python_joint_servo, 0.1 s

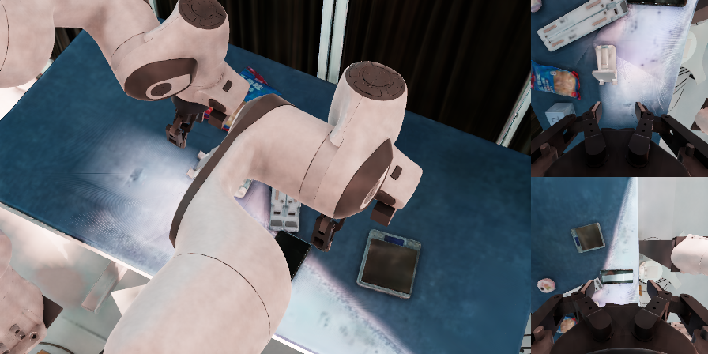R joints 1 -40 -1 -153 1 111 45, 325 -249 300, -3 3 -100, -100 1 3, 85. L joints -2 -10 -23 -141 7 128 12, 413 91 211, 1 19 -98, -100 -6 -3, 55. Camera -158 -399 1193, 47 27 -84, 50 -86 0
right.servo_j([0.012, -0.707, -0.019, -2.675, 0.014, 1.943, 0.779])
right.gripper.move(0.085)
left.servo_j([-0.026, -0.179, -0.408, -2.462, 0.130, 2.226, 0.209])
left.gripper.move(0.055)

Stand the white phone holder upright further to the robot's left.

left.servo_j([-0.063, 0.170, -0.471, -2.209, 0.335, 2.186, -0.084])
